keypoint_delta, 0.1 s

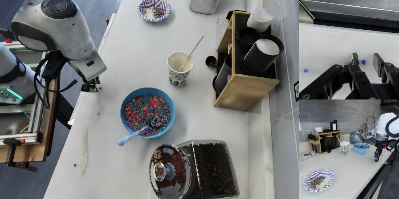R -204 630 370, -2 100 1, 12 -1 99, 31. Camera 651, -1 90 45, 100 1 0

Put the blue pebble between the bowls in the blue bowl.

R507508502505500501503501492
